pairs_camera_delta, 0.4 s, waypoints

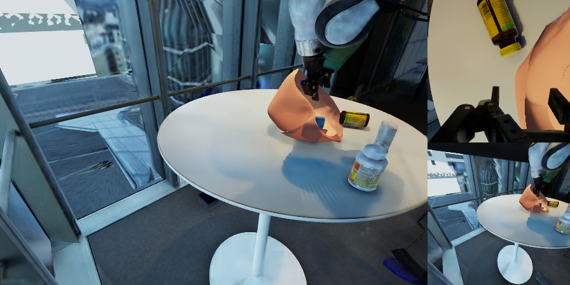R 359 -169 691, 45 59 67, -69 71 -16, 60. Camera 328, -3 -87 -50

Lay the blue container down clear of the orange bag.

position x=-41 y=-49 z=-64 rotation rx=-2.7 ry=+10.4 rz=+14.2 grip=+1
